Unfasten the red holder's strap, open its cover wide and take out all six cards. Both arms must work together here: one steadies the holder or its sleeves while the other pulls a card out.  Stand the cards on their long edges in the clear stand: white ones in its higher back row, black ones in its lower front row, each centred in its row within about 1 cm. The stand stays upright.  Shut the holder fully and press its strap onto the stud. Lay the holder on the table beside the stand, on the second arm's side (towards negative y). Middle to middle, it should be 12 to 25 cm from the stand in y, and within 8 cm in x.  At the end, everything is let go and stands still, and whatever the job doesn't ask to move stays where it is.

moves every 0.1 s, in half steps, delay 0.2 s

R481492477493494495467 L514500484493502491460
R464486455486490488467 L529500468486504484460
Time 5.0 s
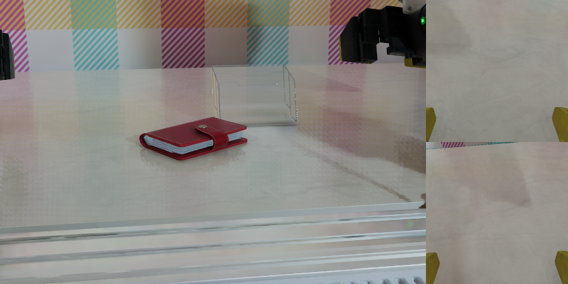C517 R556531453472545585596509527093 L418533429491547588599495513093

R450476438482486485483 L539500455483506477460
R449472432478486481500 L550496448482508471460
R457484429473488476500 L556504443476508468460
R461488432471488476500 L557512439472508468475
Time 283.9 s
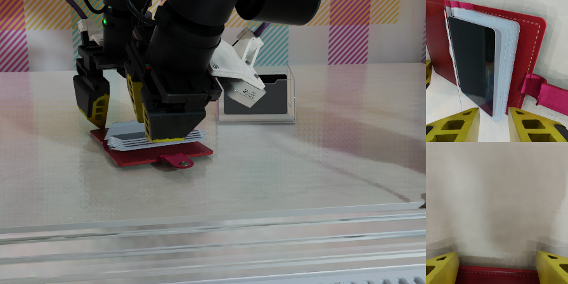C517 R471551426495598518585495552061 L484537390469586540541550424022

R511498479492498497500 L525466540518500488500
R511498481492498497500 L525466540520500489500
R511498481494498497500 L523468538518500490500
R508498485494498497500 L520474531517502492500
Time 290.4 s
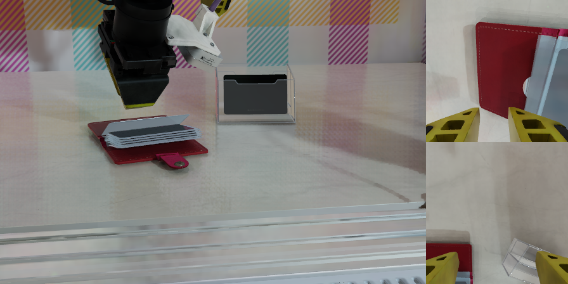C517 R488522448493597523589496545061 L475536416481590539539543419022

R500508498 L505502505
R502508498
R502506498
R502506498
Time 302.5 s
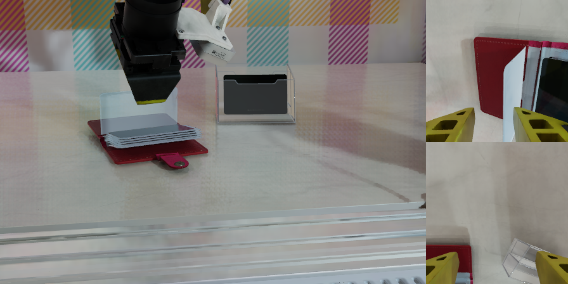C517 R489523448493597523589496545061 L477532416483588544535547419030

L496534532494504499500
L498542530490504497500
L499550524488504498500
L500556514488504500500
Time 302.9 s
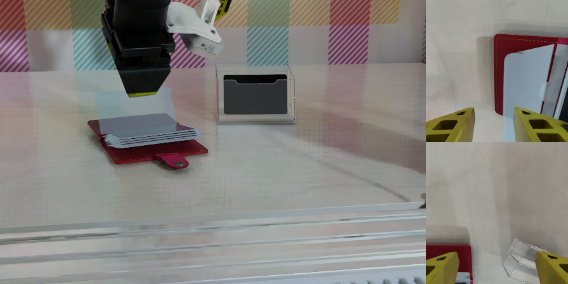C517 R489523448493597523589496545061 L474532421485589544536546419030

L505550505490504501500
L508544501492502501500
L508524497496502501500
L509510495497502504500
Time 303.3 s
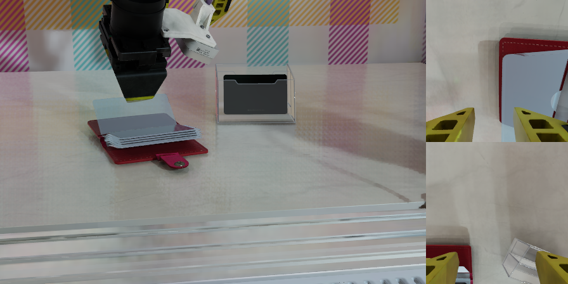C517 R489523448493597523589496545061 L474534422486590541535543417030

L514502470501502506490
L516492446505500507490
L519496420505500509483
L510502402505496509488
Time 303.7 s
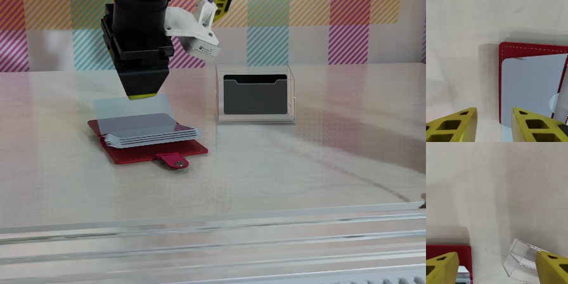C517 R489523448493597523589496545061 L476533421487590543534544417021

L496512417505492511495
L490522416502490512492
L490524414504488513492
L489522422505490511500
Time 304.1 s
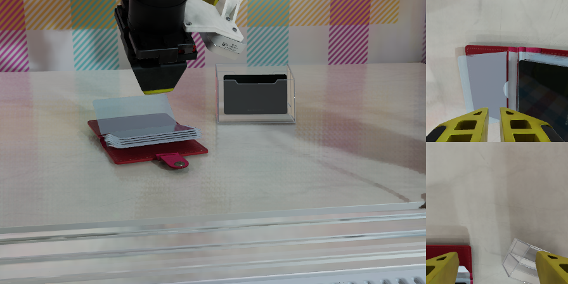C517 R489523448493597523589496545061 L482531410489589545532546417004

R482518487496500499500 L489520420507490511500
R461536474494500497500 L489520420507490511500
R456542472492500497500 L486518427507490511500
R445554458491500495500 L486522427505490511500
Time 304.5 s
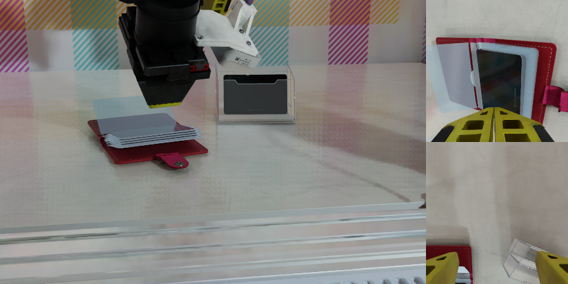C517 R488523448493597523589496545061 L485533398488588546532547418000

R444554452489500494500 L484522429505488511500
R455544459491502495500 L483520437505490511500
R463546461491504495500 L479526445504490513500
R473548464491504495500 L472530458504490515500
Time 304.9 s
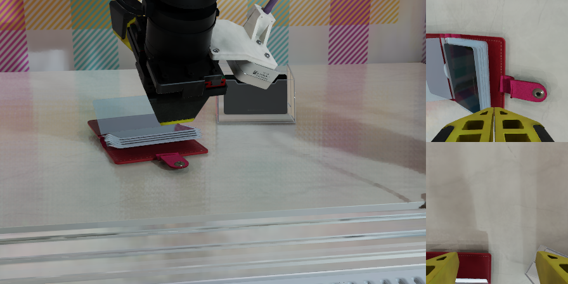C517 R478532443494598520588496546061 L489534386489588547532548418000

R476548466490504497500 L469532463504490515500
R483536475492502497500 L465532473504492517500
R483530477494502499500 L462530481503494519500
R481526479 L461528489503494519500
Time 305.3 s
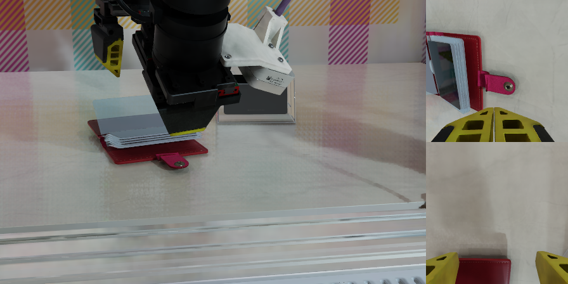C517 R474539439498599516589495546061 L491535381490588547535547419000

R479526479 L461528490501496520500
R479530479496500499500 L461528490501498520500
R483534479494500499500 L461526490501498520500
R482532483 L467524491501498518500
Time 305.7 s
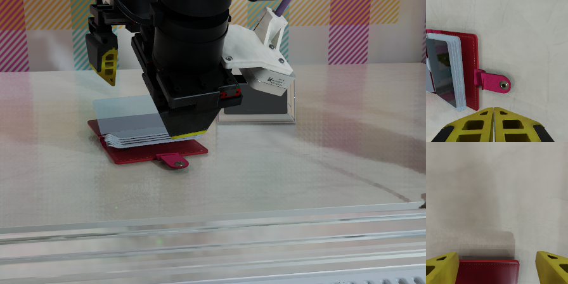C517 R473541437498599516589494545061 L490535380489587547537548420000

R482524485 L478516495500498514500
R480520487496500501500 L490508499501500506500
R480516487 L496502501
R484514488
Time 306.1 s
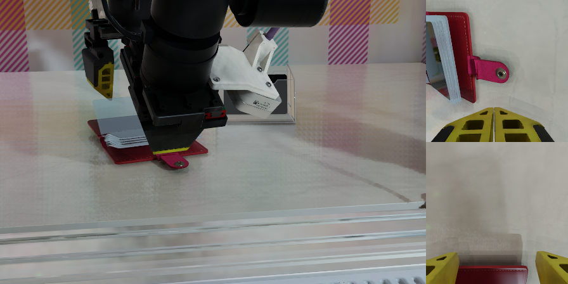C517 R473544436500599514589494545061 L487538379482586547533551420000

R492512485
R494508487
R494508487
R494508487
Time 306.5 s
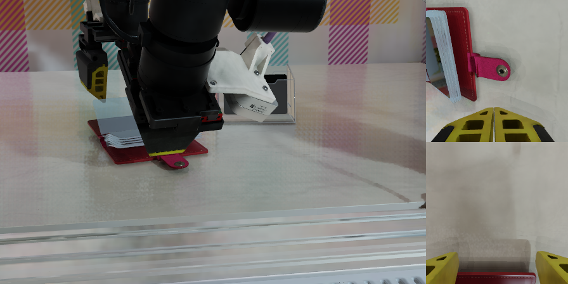C517 R470545436499599514589495545061 L486539379481586548533551421000

R493508489
R497506492
R499502496
hold
hold
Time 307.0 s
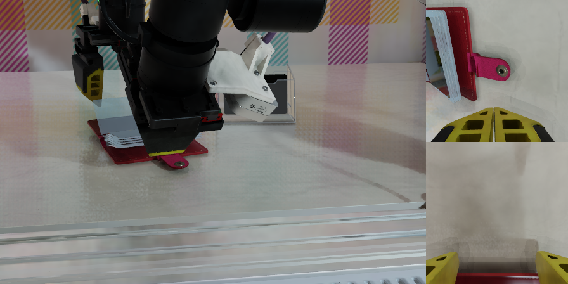C517 R469546434498599513589496546061 L486539379481586548533551421000

hold
hold
hold
hold
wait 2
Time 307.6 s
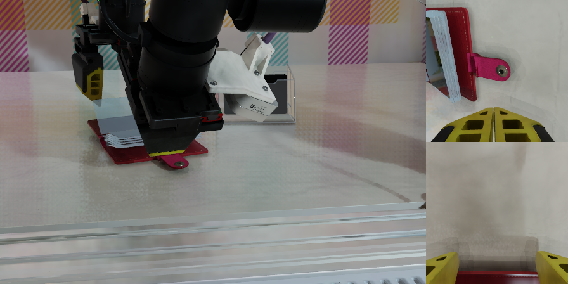C517 R469546434498599513589496546061 L486539379482586548533551421000

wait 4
R500512498
R501524496
R501534494498500500500
R499530496
R490510503503498506500
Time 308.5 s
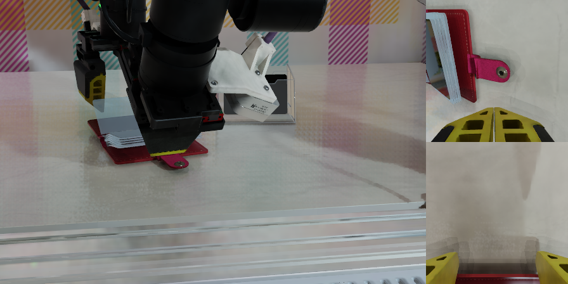C517 R472550432502599510589493546061 L486539379482586548533551421000

R487502504503498506500
R488502498
R487502492501496504500
R486502486499494504500
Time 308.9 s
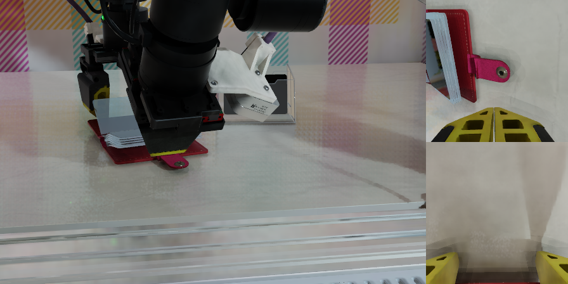C517 R472551432502599510589493546061 L486539379482586548533551421000

R486500482499494504500
R485502476497492504500
R484502471497492504500
R485502466496490501500
R487500464496490501500
R489500464496490501500
R495500467496490499500
R497500465494490499500
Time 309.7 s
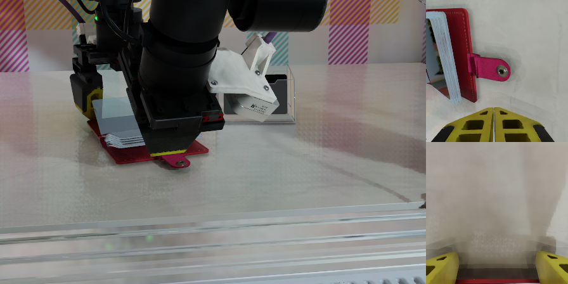C517 R470551430501600510588494548061 L486539379482586548533551421000

R495500461494488499500
R496500457492488497500
R496500455492488497500
R498500455492488497500
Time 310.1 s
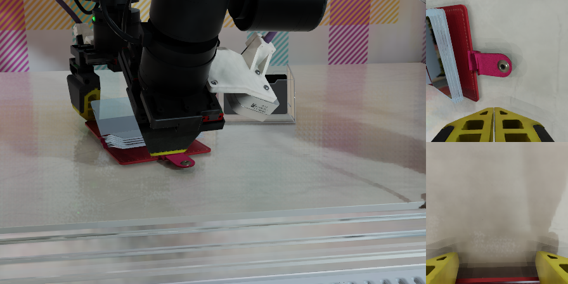C517 R469551428501600510587495549061 L486538379482586548533551421000

R504500458492488497500
R507500467492490497500
R508500469493490495500
R508500469493492495500
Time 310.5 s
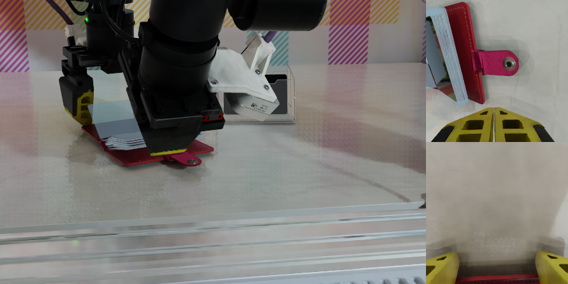C517 R468552426500600509586495551061 L486538379482586548533551421000

R508500469493492495500
R508500471493492495500
R508500471493492495500
R508500471493492495500
R510500475493492495500
R509500479492494497500
